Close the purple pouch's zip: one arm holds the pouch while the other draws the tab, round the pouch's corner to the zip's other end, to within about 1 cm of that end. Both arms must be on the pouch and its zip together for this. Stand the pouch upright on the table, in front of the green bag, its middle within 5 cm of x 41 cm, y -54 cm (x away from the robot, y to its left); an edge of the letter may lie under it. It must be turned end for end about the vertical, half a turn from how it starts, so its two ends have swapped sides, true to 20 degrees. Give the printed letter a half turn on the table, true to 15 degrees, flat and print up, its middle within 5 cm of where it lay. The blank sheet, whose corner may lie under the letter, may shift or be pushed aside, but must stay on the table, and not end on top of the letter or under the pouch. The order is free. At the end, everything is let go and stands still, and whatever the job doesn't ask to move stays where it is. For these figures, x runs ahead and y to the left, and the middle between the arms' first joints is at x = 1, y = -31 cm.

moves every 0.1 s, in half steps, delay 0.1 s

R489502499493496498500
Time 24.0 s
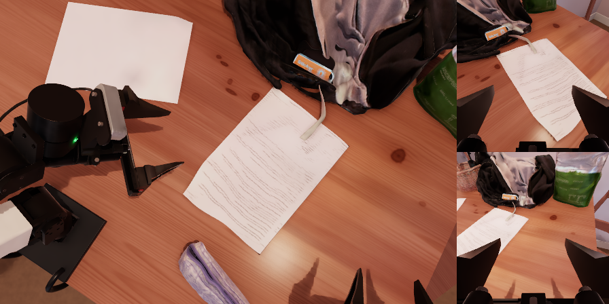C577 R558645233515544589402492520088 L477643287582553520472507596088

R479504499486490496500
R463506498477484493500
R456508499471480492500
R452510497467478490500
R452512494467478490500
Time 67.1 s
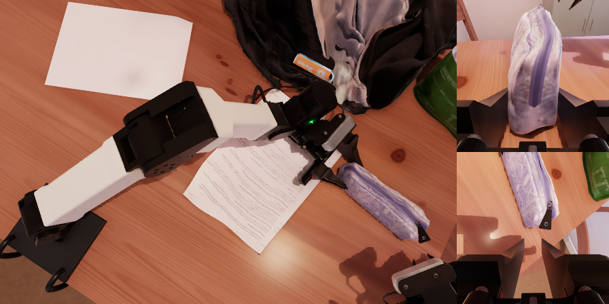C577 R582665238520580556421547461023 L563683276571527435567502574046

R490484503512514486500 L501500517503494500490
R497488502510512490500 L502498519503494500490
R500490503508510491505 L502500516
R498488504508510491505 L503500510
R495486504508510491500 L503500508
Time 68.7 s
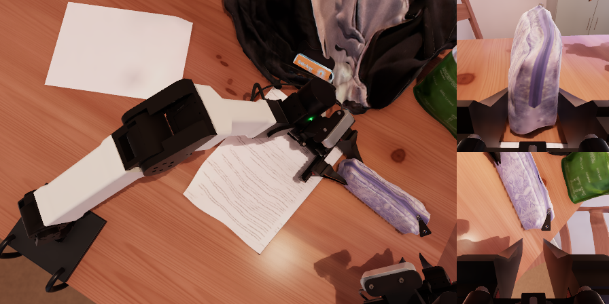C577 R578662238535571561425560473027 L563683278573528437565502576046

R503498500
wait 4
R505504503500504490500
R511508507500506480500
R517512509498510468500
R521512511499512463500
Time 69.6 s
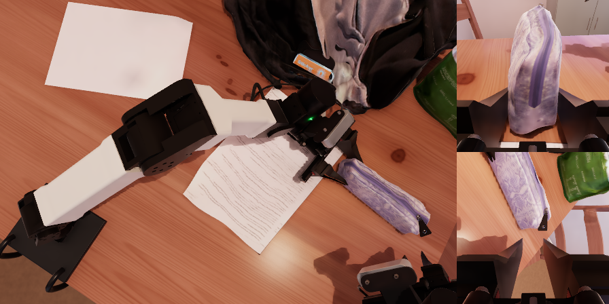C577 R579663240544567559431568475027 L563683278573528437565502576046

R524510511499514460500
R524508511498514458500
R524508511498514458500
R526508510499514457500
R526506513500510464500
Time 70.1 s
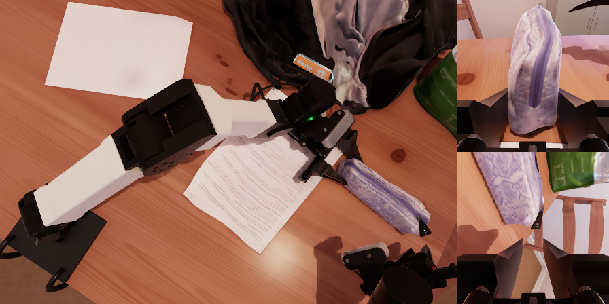C577 R584666242567553552450584479027 L563683278573528437565502576046

R522502515501508472500
R520502520502504483500
R518506519501502492500
R518508519
R518508519
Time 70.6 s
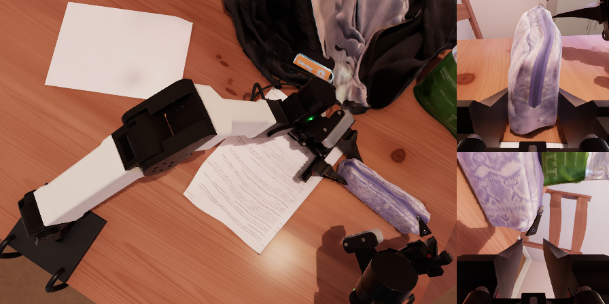C577 R589668246577542548462591481027 L563683278573528437565502576046

R510506513
R503500510
R500494510
R496488508497498500495
R492486503497498500495
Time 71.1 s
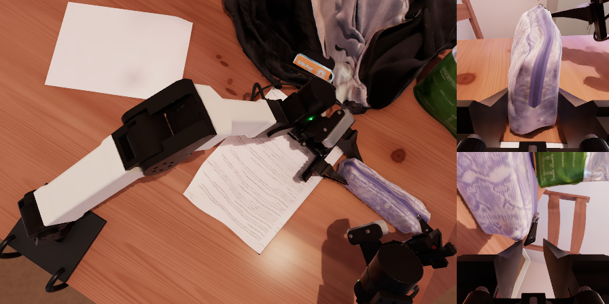C577 R591667249577541549463591482027 L564683278573528437565502576046

R490490500497498500494
R492494499
R493498498
R496500498
R498502497
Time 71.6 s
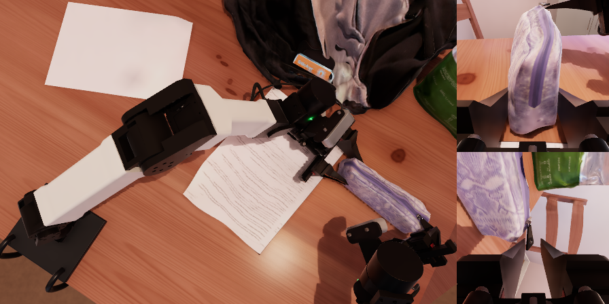C577 R589665250576542549463591481021 L564683278573528437565502576046

hold
hold
hold
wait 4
R504504502
R508506507
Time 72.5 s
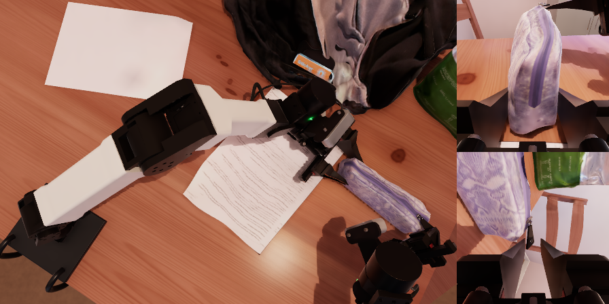C577 R589665249576542549463591480021 L564683278573528437565502576046

R508504507500500500480
R502500506500498500480
R499498506500498500491
R499498506500498500494
R499498506500498500494
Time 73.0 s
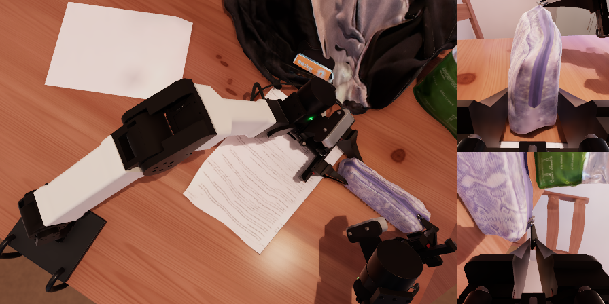C577 R590666250577542548463591480007 L564683278573528437565502576046

R501498504500498500494
hold
hold
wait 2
R502500499509504498495
R503502498516508495495
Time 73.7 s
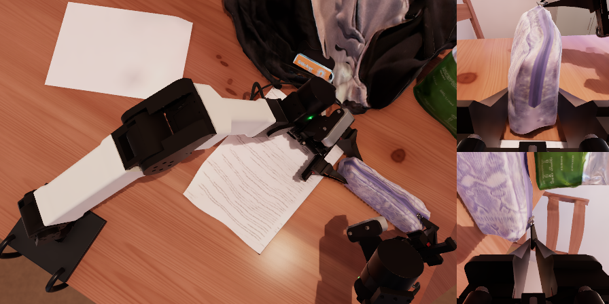C577 R590666250577541549463591481007 L563683279573528438564502576046

R505504493525514493495
R507506489529518495495
R509506488528522503495
R510508487526522510495
R509510485522524518495
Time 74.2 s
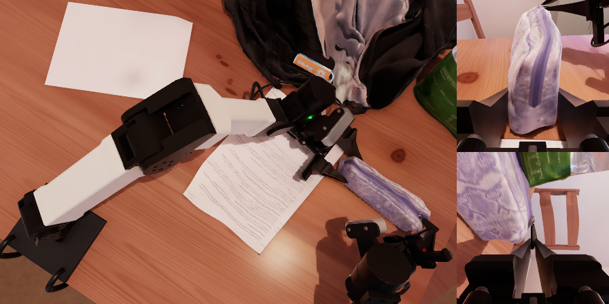C577 R590668249582532548463593500006 L564683279573528438564501577046

R509510485520524522495
R507508487514518517495
R509506488512514516495 L498500497
R507506489512514516495
R507502492510512510495
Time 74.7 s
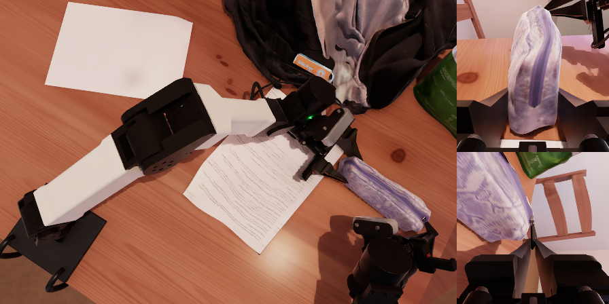C577 R591671248582539542451586514006 L564683279573528438564501577046

R505500493505508503495
R505496496503506500495
R505496496
R505496496
R505496493
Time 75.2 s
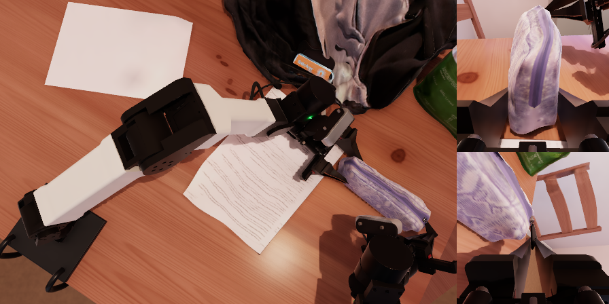C577 R591671247581541541449584517006 L564683279573528438564502577046

R505496496
R505496496
R505496496
R505496496
R505496496
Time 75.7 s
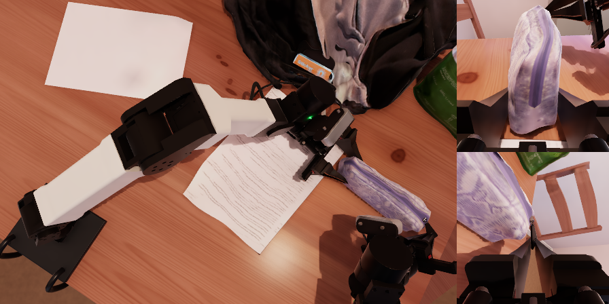C577 R591671247581542541448584518006 L563683279573528438564502577046

R505496496
R503496498
R505502496505502506495
R506506495507502515495
R503516495510502525495
R500522497512500531495 L499504498
R497524500514500534495 L498504501
R496524501514498534495 L498504501
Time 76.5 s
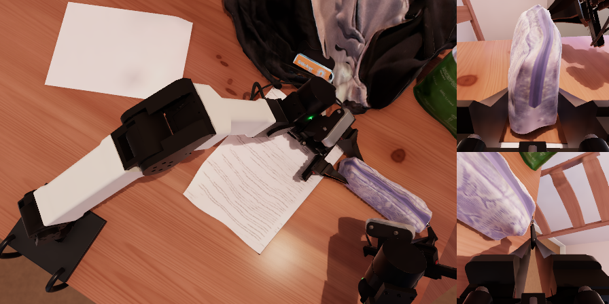C577 R592674246576551541437574524006 L564682278573527437565501576046

R494522505512496531495 L500504503
R492520506509496528495 L501504504
R492514506507496522495 L501504504
R492514506508496519495 L502504503
R492514509508494519495 L502504503
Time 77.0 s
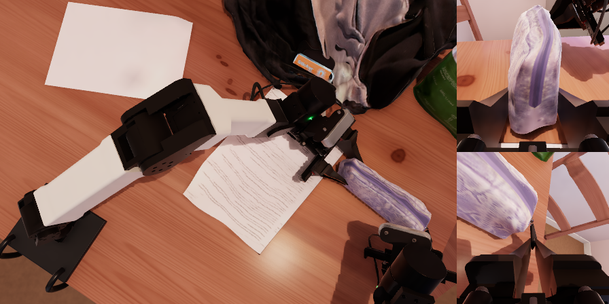C577 R593678245565562544425560528006 L563682278573527437565501576046

R492514509508494519495 L502502503
R491512507505494516495
R491510507504494515495
R489508509503494510495
R489506509502494509495
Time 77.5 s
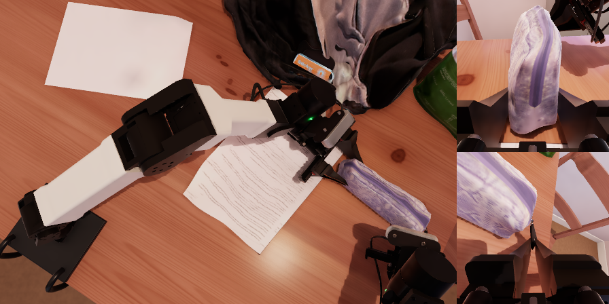C577 R593681245559566546419552529006 L563683278573527437565502576046

R491504507502494506495
R491504507502494506495
R491504507501494504495
R491504507501494504495
R491502507501494504495
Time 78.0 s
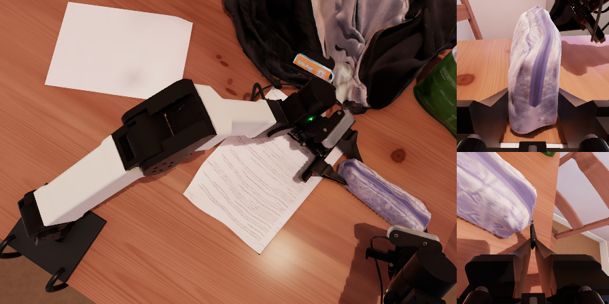C577 R593681245558567546419551529006 L563683278573528437565502576046

R489504506501494504495
R491504505501494504495
R491502505
R491502505
R492502503
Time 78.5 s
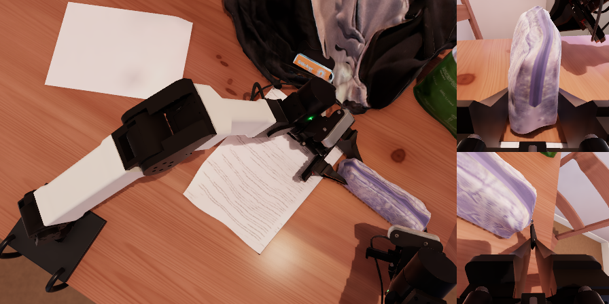C577 R593681245557567547418549529006 L563683278573527437565502576046

R494502502
R494502502
R496502501
R496502501
R496504501
R496504501
R497502502
R497502502
R497502502
R497502502
R497502502
R496502501500500500515
R496502501500500500515
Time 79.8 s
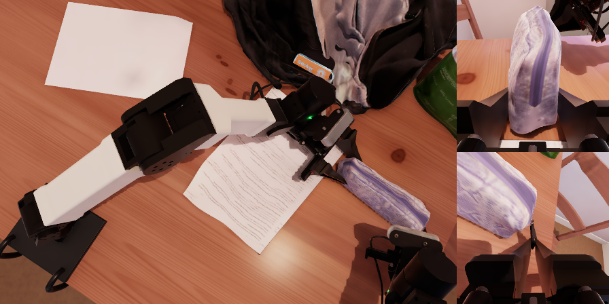C577 R592681245556567548417549528007 L563683279573527437565502576046

R502500499499502498512
R520496487497510492500 L496500495
R519496485497510492500 L495500497
R513498490498508494500 L495500497
R506498495 L496500495
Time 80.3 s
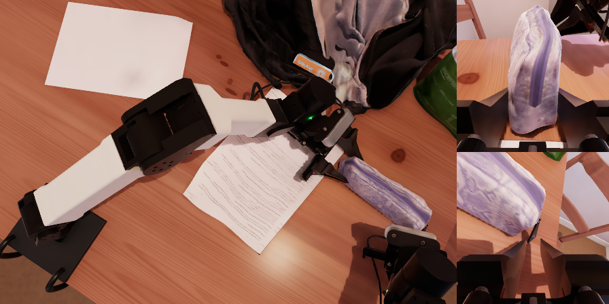C577 R591681246555568549417548527020 L564683279574528439564500577046

L496500495498504501527
L496500495498504501527
L496500495497502500523
L500498500500500497505
hold
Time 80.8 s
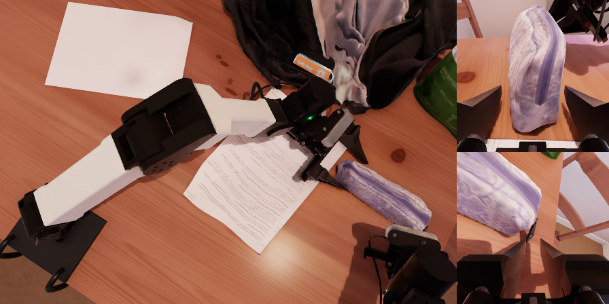C577 R592681246556567548418549528020 L563683278573528437565502576071

hold
hold
R497498492 L492488509502498503500
R493496485 L483476514507496505500
R485488471 L470458524509492508507
R480482462 L464450531511490511507
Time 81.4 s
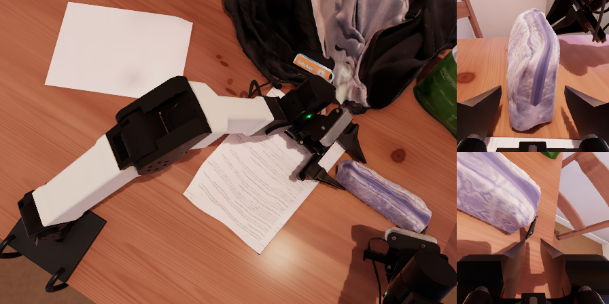C577 R591680244557567548418549528020 L561680279572530438564502576073

R474468451498500501510 L462460530510486515508
R471460447498500501510 L463472521506484518500
R477472457497500502506 L474486513504486515500
R475474459498502507507 L478492507502482519500
R471460457500504510507 L478498507499474524500
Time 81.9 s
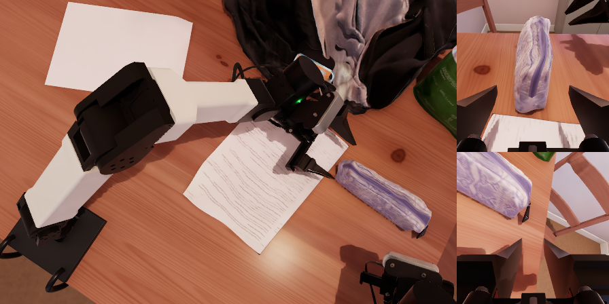C577 R585671234556567549417548529032 L553672284575542448555505583081

R477466467502504509500 L484498505498480520500
R477472475504508518505 L484498502496476521500
R477466480508512527505 L478502502495470527500
R472454487514516534507 L476500501495466529500
R469458486514518540505 L474500503495464529500
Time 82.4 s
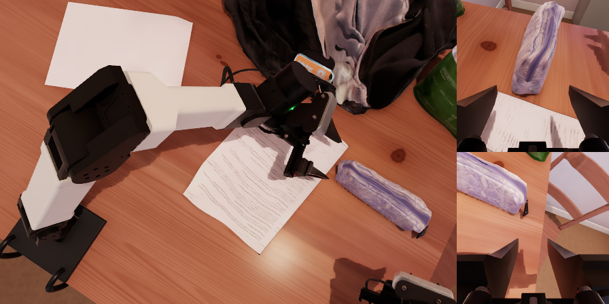C577 R579661229550571550414534538041 L548672285574555462535516592081

R470460488515518542507 L472502504495464529500
R470460488517518540505 L472500504495464529500
R473466491513514533505 L472500504495464532500
R478472492511512527500 L470502504495462532500
R488484494505506516500 L470502504495462532500
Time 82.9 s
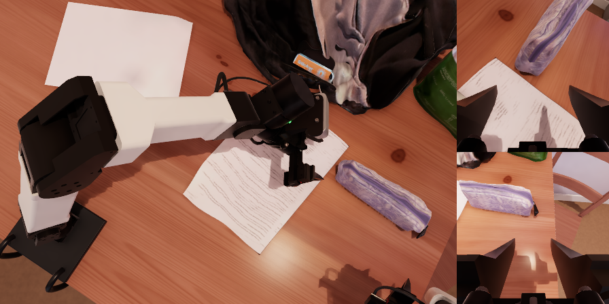C577 R574652227537577552414507550049 L543673285568570477508524597081

R493494498503502508500 L470500504495464529500
L470500504495464529500
L470498504496464531500
L470496504496462531500
L468498505496462531500
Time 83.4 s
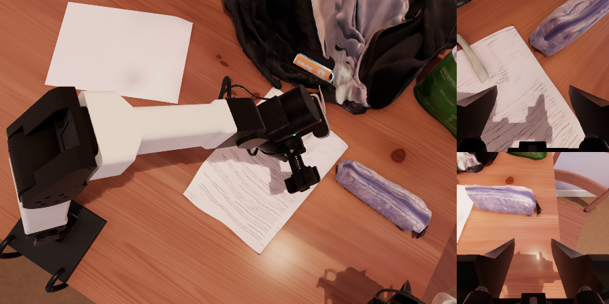C577 R573651226534577553415502553050 L536674285554584491476526594081

L468498505496462531505
L467498503496464531505
L464504503495464532500
L464506503496464534500
L464504503498462532500
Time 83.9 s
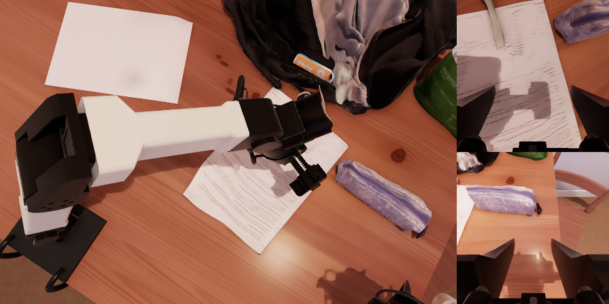C577 R573651226534577553415502552050 L530673285534594498447521582086

L463502501498462532500
L461502503498464532500
L461502503498464532500
L463504501498464532500
L463502501496462531500
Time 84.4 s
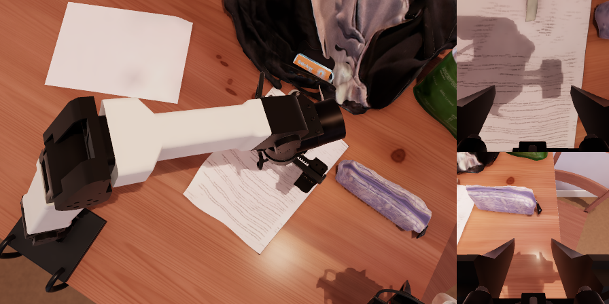C577 R573651226534577553415501552050 L524674284512599501423509564086

L468504502499460524500
L475506504499458518500
L485510507501454512500
L489512506503452508500
L492512506504452505500
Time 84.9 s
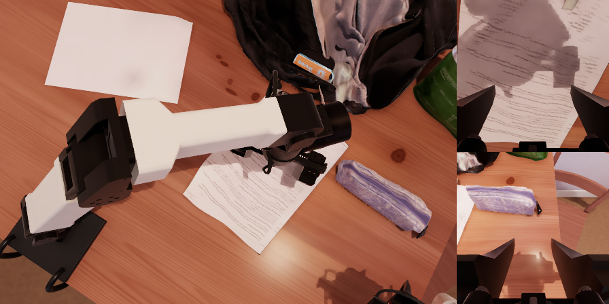C577 R573651226534577553415501552050 L520675284498600498407499537086

L493514508505452503500
L495516507504452502500
L495514507504452502500
L495514507504452502500
L495514507502452503500
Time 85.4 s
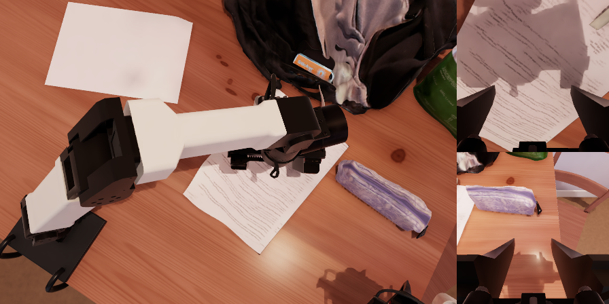C577 R573651226534577553415501552050 L520678284498600498400498502086

L495516507502450503500
L495516507502450503500
L494514505502452503500
L495514504502454503500
L495514504502462503500
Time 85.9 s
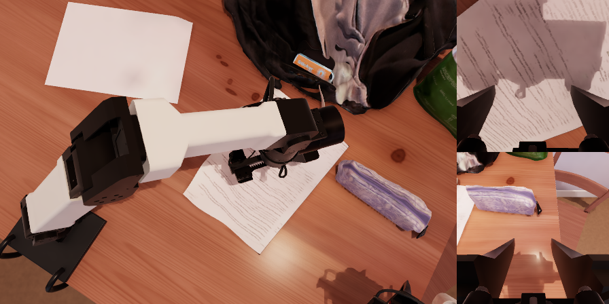C577 R573651226534577553415501552050 L520682284498600497406497466086

L494516505502470503500
L494516505502482503500
L494518505502490503500
L492518503
L492516503
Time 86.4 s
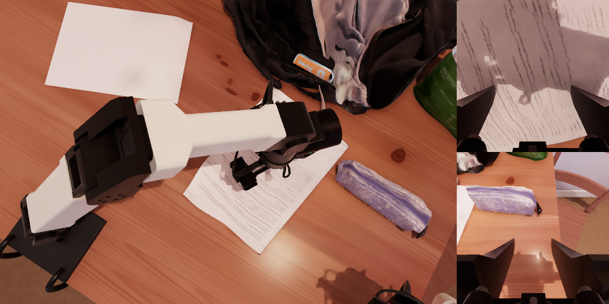C577 R573651226534577553415501552050 L520686284498600497413497451086

L494512505
L494510505
L494508505
L494508505
L494508505
L494506505
L494506505
L492506503
L495506504
L495506504
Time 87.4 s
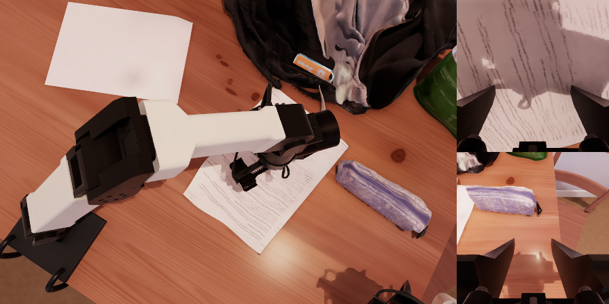C577 R573651226534577553415501552050 L520687284499600497413497451086

L495506504
L495506504
L495506504
L495504504
L497504502
L496504501
L496506501
L496506501
L496504501
L490506503
L483508501
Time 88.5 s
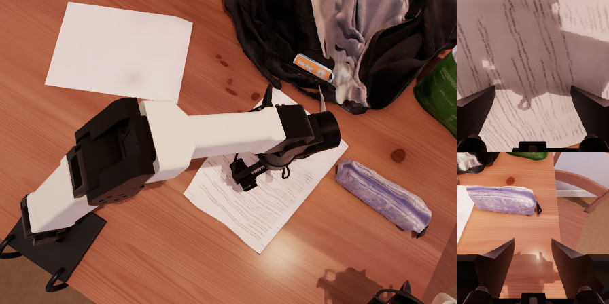C577 R573651226534577553415501552050 L520687284499600498413498451086

L470508501
L457508501
L446508499499500508500
L440508499500502510500
L440506499500502513500
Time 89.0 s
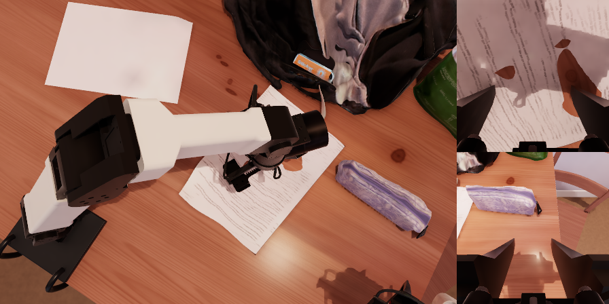C577 R573651226534577553415501552050 L517687284504600498413502450086

L439506500500502513500
L440506499500502513500
L444506501500502513500
L452506500501504512500
L459506499500504513500
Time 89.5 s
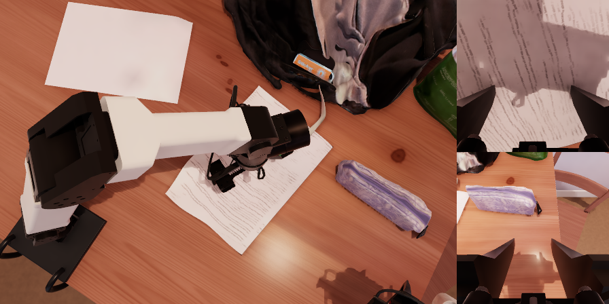C577 R573651226534577553415501552050 L509686284504600498413502450085

L462506500500502513500
L456508499500502513500
L453506499500502513500
L453506499500502513500
L458506498500502513500
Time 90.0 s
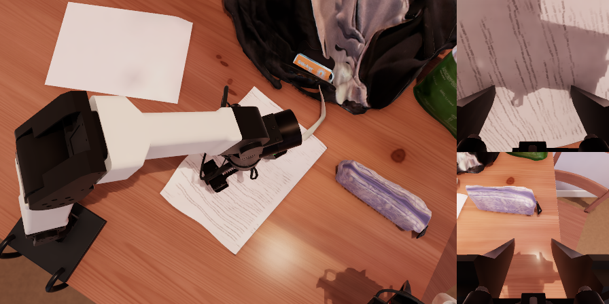C577 R573651226534577553415501552050 L507686284504600498413503450085

L464506500500502513500
L469506499500502513500
L469506499500502513500
L469506499500502513500
L469506499500502513500
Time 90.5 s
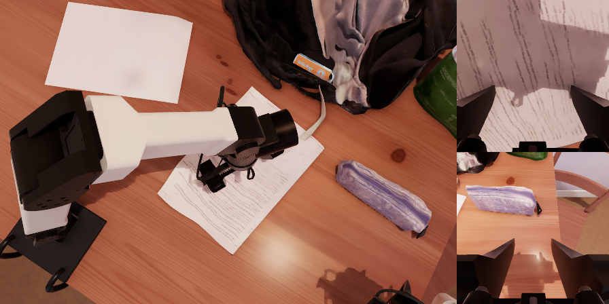C577 R573651226534577553415501552050 L506686284504600499413503450085

L469506499500502513500
L469506499500502513500
L469506499500502513500
L469506499500502513500
L469506499500502513500
L469506499500502513500
L469506499500502513500
L469506499500502513500
L473506498500504513500
L476506499500506513500
L480508498500510513500
L486508498500512513500
L489506499501510512500
L487506500502540509500
L486506501502568506500
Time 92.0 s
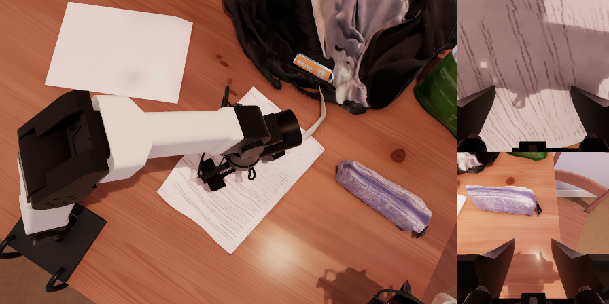C577 R573651226534577553415501552050 L506687284501600498410500456085

L488506501501586504500
L488506501499592506500
L489506499499594506500
L490506497498594504500
L490506497498592504500
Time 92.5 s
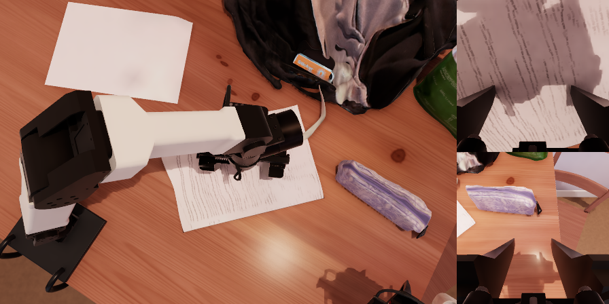C577 R573651226534577553415501552050 L506687284499600499402499518085

L490506497498592504500
L492506496498592504500
L492506496497594502500
L492506493497594502500
L492506493497594502500
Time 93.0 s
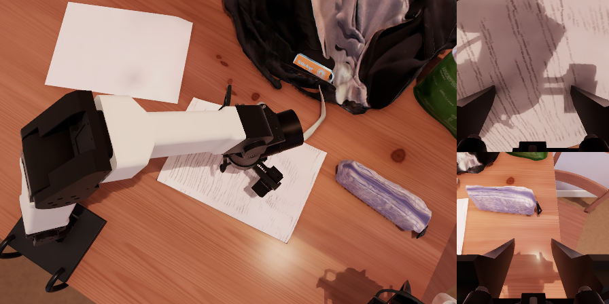C577 R573651226534577553415501552050 L505687285498600500435499576086

L492506493495594504500
L493506491495594504500
L493506491495594504500
L493506491495594504500
L491506489495594504500
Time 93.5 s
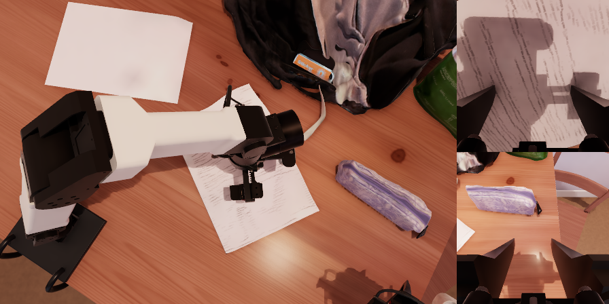C577 R573651226534577553415501552050 L506687285498600502499498600086

L491506489494594505500
L490506487494594505500
L490506487494594505500
L490506487494562505500
L489506489494530505500
